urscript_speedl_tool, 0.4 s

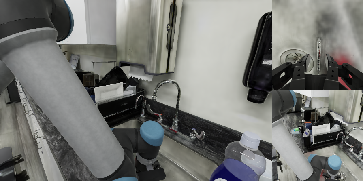R 41 517 440, -7 96 28, -97 0 -23, 36. Camera 434, 1 29 96, 100 -4 0

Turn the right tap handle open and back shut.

speedl(in_tool([-0.088, -0.102, -0.245, 0.03, 0.28, 0.17]), a=5)
rq_move(147)
